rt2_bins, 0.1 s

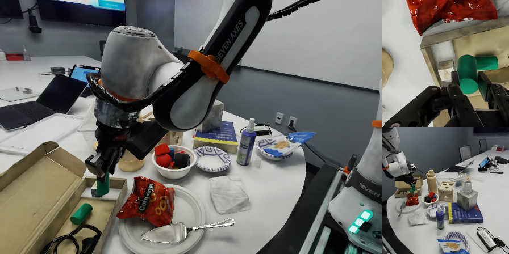R 485 433 117, 24 16 -96, -49 87 2, 30. Camera 75 565 446, 63 -65 -43, -70 -71 6

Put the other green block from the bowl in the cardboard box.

0 127 130 128 128 128 128 254
